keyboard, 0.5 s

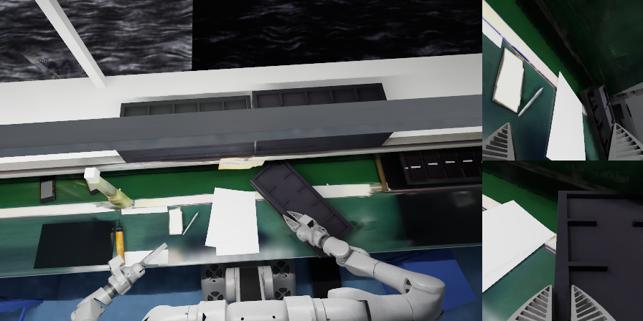R 202 1439 353, -51 63 59, 75 -2 66, 16. L -369 1402 202, 63 34 70, 47 -88 1, 104. Camera 1540, -1 91 40, 100 1 0

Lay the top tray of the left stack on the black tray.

R> d1 f28 w5 l1 x16
